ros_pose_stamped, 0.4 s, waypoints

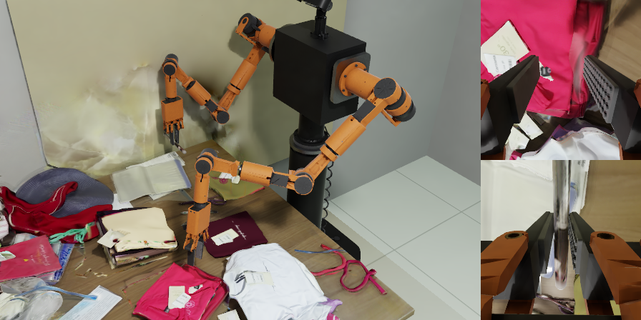R 390 -406 141, 1 0 -100, -100 -1 -1, 14. L 648 206 101, 21 12 -97, -85 -46 -24, 41. Camera 1211 1300 1321, -46 -68 -56, -83 56 0
right_pose: {position: {x: 0.3904, y: -0.4055, z: 0.1406}, orientation: {x: -0.712, y: 0.702, z: -0.006, w: 0.003}}
right_gripper: {position: 0.0141}
left_pose: {position: {x: 0.6477, y: 0.2063, z: 0.1010}, orientation: {x: -0.852, y: 0.510, z: -0.063, w: 0.106}}
left_gripper: {position: 0.0413}

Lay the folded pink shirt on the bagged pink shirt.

right_gripper: {position: 0.0000}
left_pose: {position: {x: 0.6486, y: 0.2065, z: 0.1239}, orientation: {x: -0.853, y: 0.507, z: -0.061, w: 0.107}}
left_gripper: {position: 0.0425}
